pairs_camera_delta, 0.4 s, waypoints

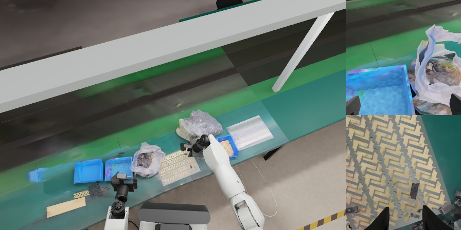R 102 238 1446, -42 46 78, -5 -87 48, 34. L -252 319 1260, 2 -62 79, 100 4 1, 89. Camera 1430, 1 -49 -87

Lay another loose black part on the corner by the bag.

R: position x=+53 y=+10 z=-10 rotation rx=+0.1 ry=-4.2 rz=-8.7 grip=+1 | L: position x=+1 y=-2 z=-1 rotation rx=+0.1 ry=+0.3 rz=-0.1 grip=-1
